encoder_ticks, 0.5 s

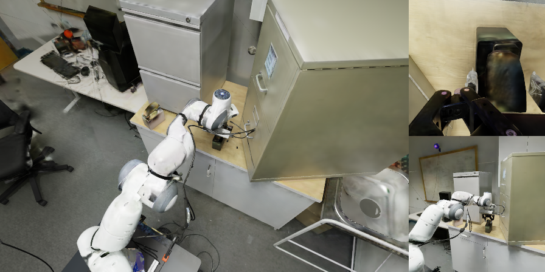R joints -14 39 11 -67 -5 113 -11, 766 -76 118, 12 4 -99, -13 99 2, 60. Camera 108 -355 1104, 50 28 -82, 50 -87 0
1894,2492,2169,1281,1991,3332,1917,60

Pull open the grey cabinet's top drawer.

1894,2487,2169,1274,1990,3334,1917,60
